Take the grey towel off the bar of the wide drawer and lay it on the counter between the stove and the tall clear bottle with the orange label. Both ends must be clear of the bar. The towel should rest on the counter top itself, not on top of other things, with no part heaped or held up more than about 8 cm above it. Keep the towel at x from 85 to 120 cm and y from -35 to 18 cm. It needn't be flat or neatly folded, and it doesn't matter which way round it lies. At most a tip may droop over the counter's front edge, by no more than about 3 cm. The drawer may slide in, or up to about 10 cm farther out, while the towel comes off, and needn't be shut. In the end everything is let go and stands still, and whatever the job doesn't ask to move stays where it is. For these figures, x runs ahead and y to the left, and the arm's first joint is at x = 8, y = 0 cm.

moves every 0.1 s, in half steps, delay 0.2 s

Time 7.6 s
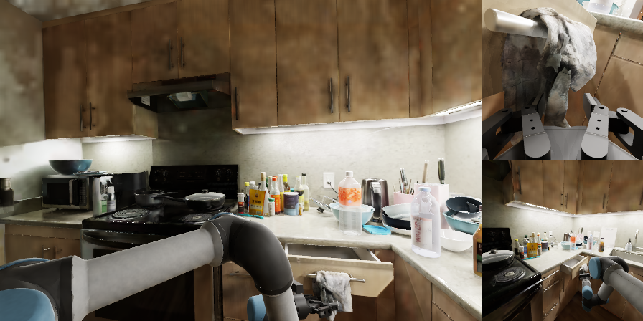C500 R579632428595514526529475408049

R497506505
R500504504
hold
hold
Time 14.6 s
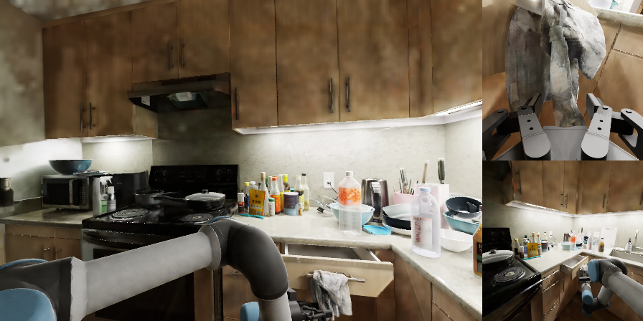C500 R573637426595514526529475408055

R500500500500500500460
R500500500500500500460
R500500500500500500476
R500500500500500500492
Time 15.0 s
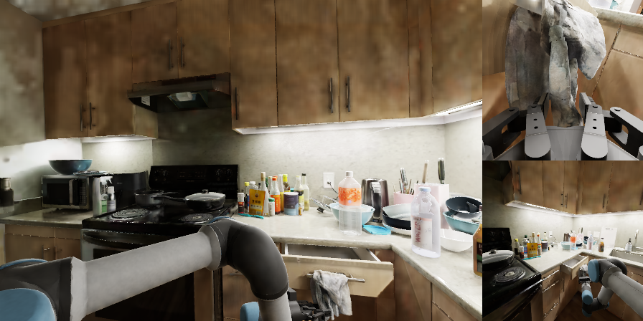C500 R573637426595514526529475408023

R500500500500500500493
R500500500500500500493
R500500500500500500493
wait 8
R500500500500500500517
R500500500500500500517
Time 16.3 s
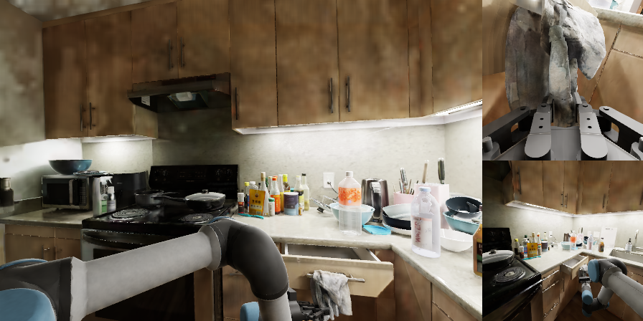C500 R573637426595514526529475408021

R500500500500500500517
R500500500500500500507
hold
hold
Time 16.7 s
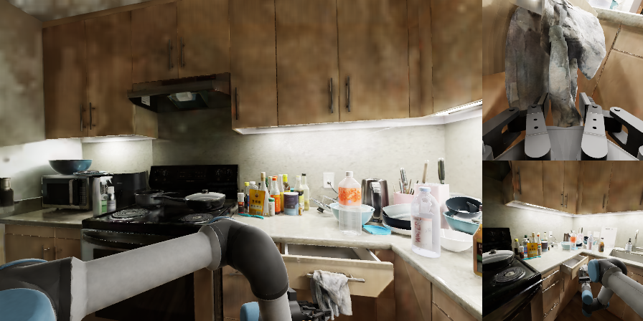C500 R573637426595514526529475408038

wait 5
R505500503
R510500503
R512500502
R511500501
R506500501500500500476
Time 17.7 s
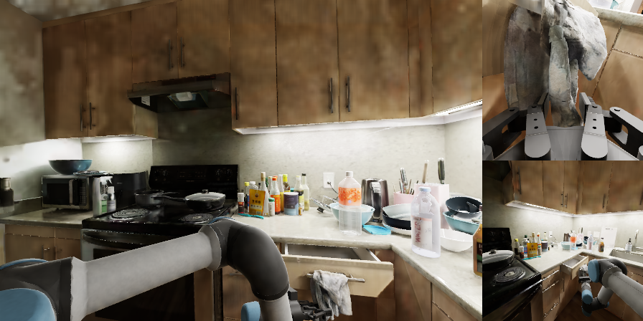C500 R574637427595514526529475408038

R504500502500500500476
R500500500500500500477
R500500500500500500492
R500500500500500500493
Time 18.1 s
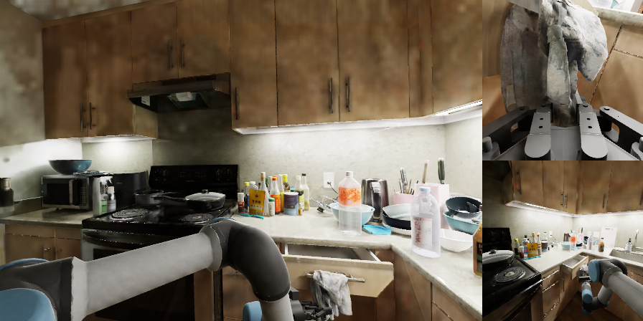C500 R575637427595514526529475408021

R500500500500500500493
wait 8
R500500500500500500517
R500500500500500500517
R500500500500500500517
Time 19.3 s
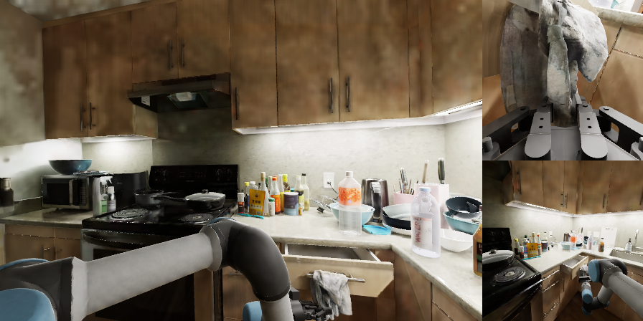C500 R575637427595514526529475408021

R500500500500500500507
hold
hold
hold
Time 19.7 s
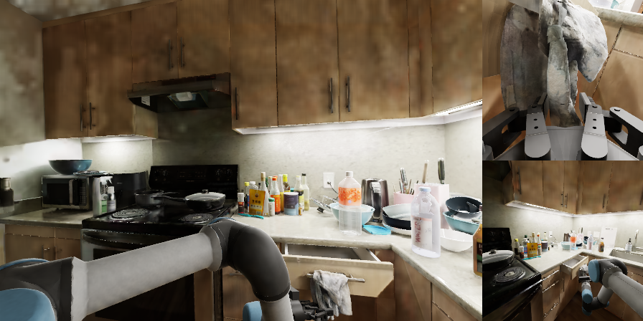C500 R575637427595514526529475408038

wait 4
R497496501
R496492500
R493488501
R495486502
R495488504500500500476
R498490504500500500476
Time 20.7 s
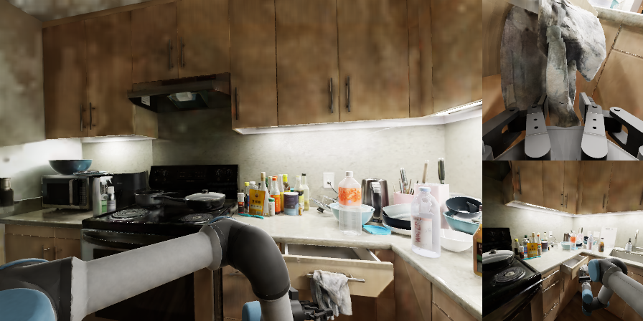C500 R574636426595514526529474408038

R500490504501500498477
R500490504501498498492
R500490504501498498493
R501496503500500500493
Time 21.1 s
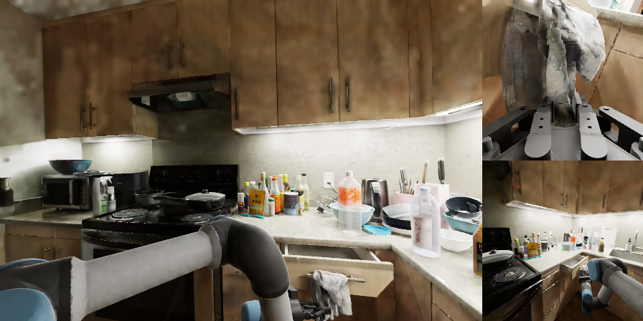C500 R574636427595514526529474408021

R502496501
hold
hold
hold
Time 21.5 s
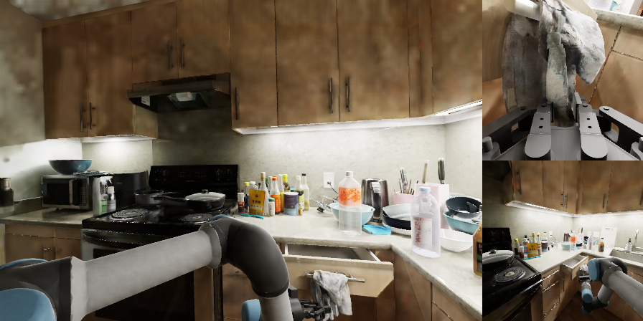C500 R574635427596514526529474408021

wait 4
R500500500500500500479
hold
hold
hold
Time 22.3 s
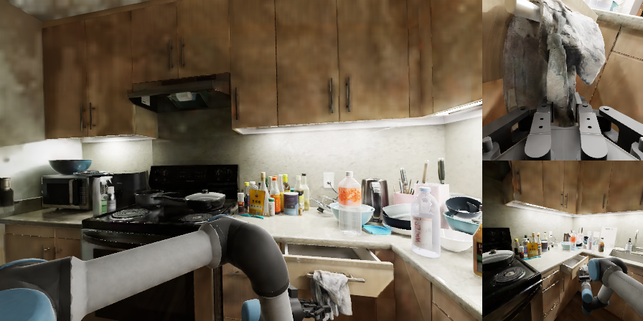C500 R574635427595514526529474408021

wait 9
R500500500500500500514
R500500500500500500513
R500500500500500500513
R500500500500500500507
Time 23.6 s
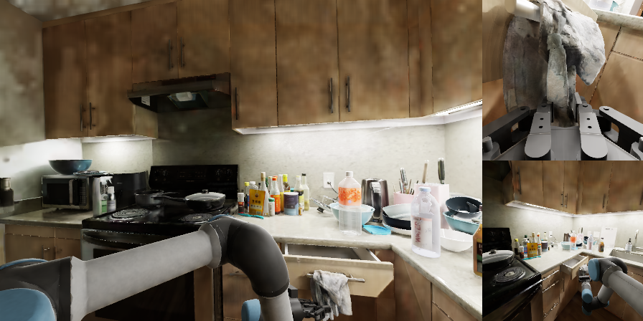C500 R574635427595514526529474408031

hold
hold
hold
hold
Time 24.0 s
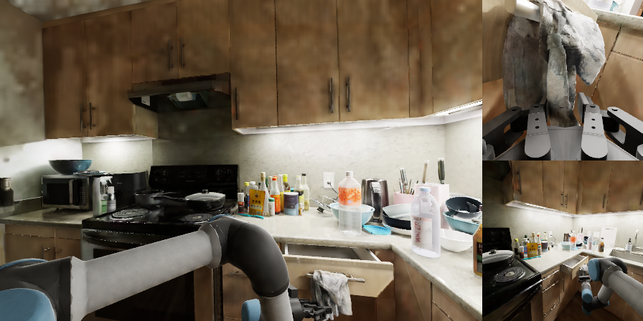C500 R574635427595514526529474408034

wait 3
R501500498502510501500
R500500496502518501500
R499500493504532500500
R499504490504540500500
R498506492506538501500
R496508491504526502500
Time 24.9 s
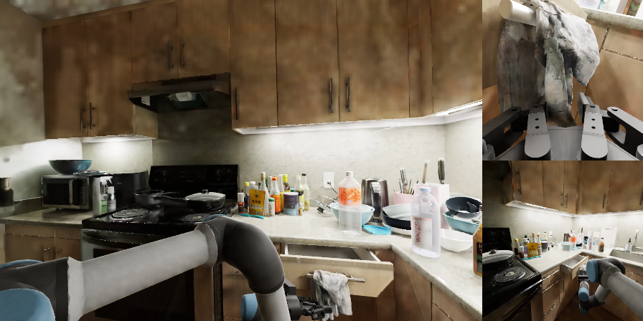C500 R574634426599513510513477404034

R496510495502512501500
R497510496
R498512499499500502480
R497510496499500502480
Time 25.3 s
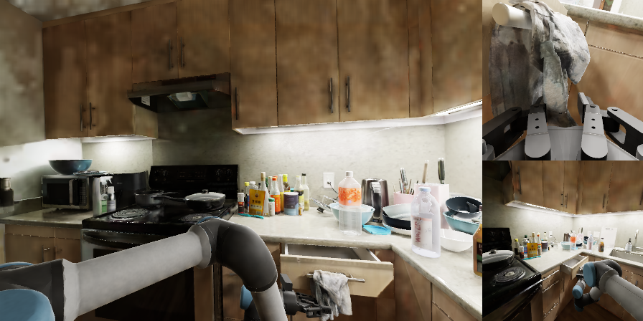C500 R574634425599513498501479402034

R497510496499500502481
R499508497499500502492
R498506499499500502491
R499504497500500500491
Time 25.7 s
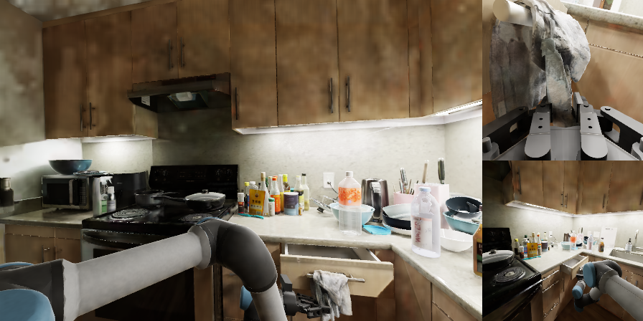C500 R574635425599514499502478402023

hold
hold
hold
hold
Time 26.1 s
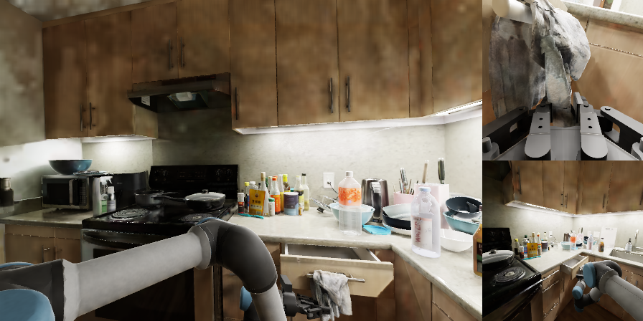C500 R574635425599514499502479402023

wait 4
R498496495489494499490
R498492487480488498490
R499486481470482497490
R500480479467478498490
R498476478463476496490
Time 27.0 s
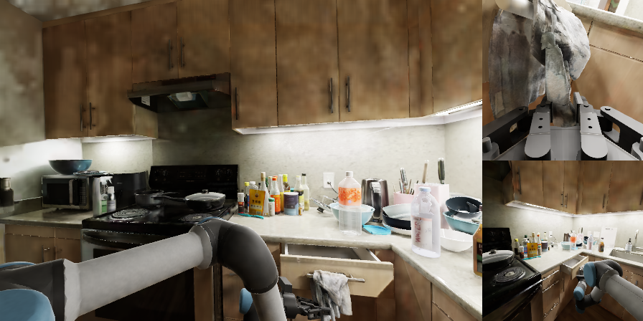C500 R573635423599513503507468405023

R498474478463476496490
R500472479463478496490
R500470479463480496490
R499466481462480495490
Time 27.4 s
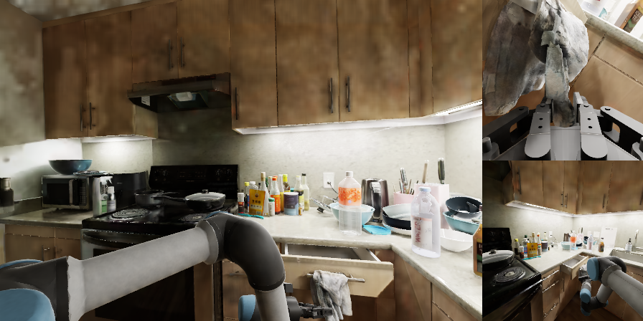C500 R572632418598514515520447418023

R501464482461480492490
R501458482458482493490
R501454482456484492490
R501448485455486491490
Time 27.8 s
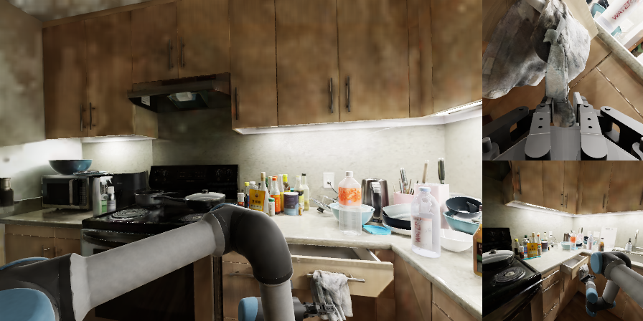C500 R572627415596516524527427437023

R502446488456486489490
R501446487457488488490
R501446487457488488490
R501456489464490491490
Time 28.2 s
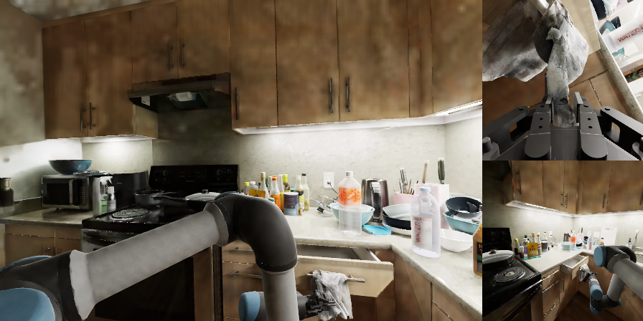C500 R572619412595518527528411463023

R502464492472492493490
R502478496486496497490
R501486498495498497490
R502490501
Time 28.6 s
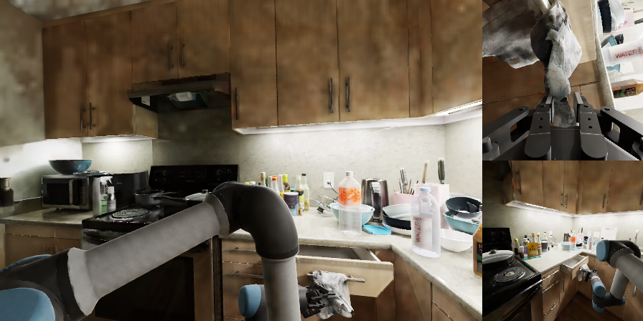C500 R571614410594519528525405483023

R502492501
R502492501
R502494501
R502494501
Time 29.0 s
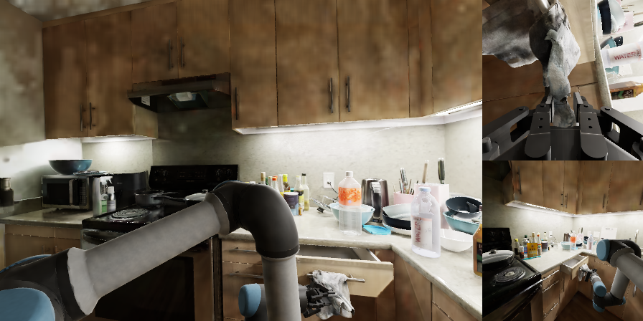C500 R571613410594519529525405483023

hold
hold
hold
hold
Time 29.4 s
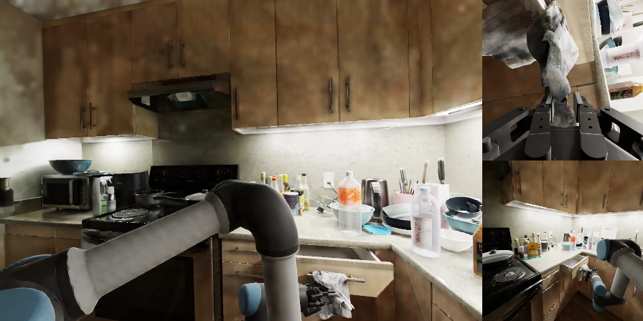C500 R572613410594519529525405483023

R502510505511502501490
R502522508522504505490
R501538514536508509490
R500546516543510510490
R498550520547510510490
R498550520546510512490
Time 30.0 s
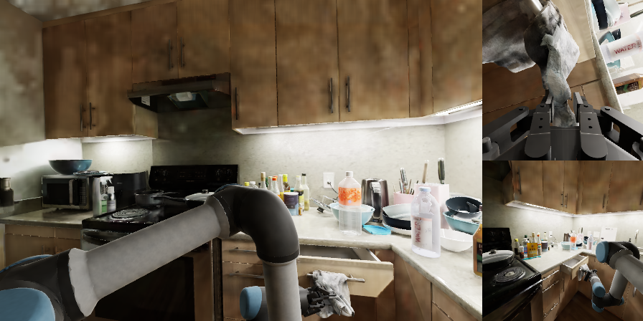C500 R573619412595517528527413460023

R497548521546508512490
R498548524546508512490
R499542527546508512490
R498538529544508511490
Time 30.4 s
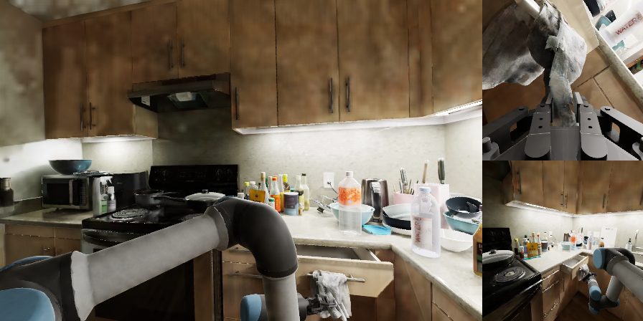C500 R573626416595515527530430435023

R499534531542506512490
R499534531542506512490
R500532534542506512490
R500530534542506512490
